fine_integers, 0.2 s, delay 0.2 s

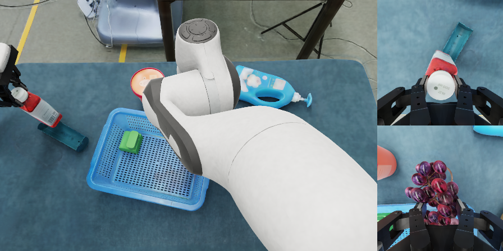R 605 -46 159, 2 2 -100, -26 -96 -3, 46. L 622 445 228, 2 -2 -100, -100 2 -2, 39. Camera 267 -50 843, 38 3 -92, 0 -100 -3
60537,-4628,15929,-30885,4145,-300,4612,62196,44459,22814,-21998,22395,-385,3928

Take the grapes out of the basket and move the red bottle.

70795,-8144,11126,-31260,-2864,-48,643,71036,40850,22742,-22392,22091,-75,0
